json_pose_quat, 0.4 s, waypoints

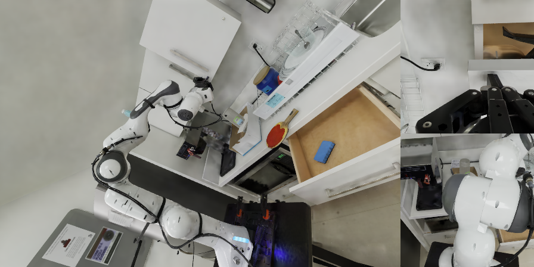R 729 -105 499, 98 16 -9, 9 -2 100, 0. Camera -15 -772 544, 50 85 -15, 30 -34 -89
{"arm": {"position": [0.729, -0.105, 0.499], "rotation": [0.428, 0.486, 0.556, 0.521], "gripper": 0.000}}

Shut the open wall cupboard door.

{"arm": {"position": [0.807, -0.064, 0.493], "rotation": [0.432, 0.479, 0.569, 0.511]}}
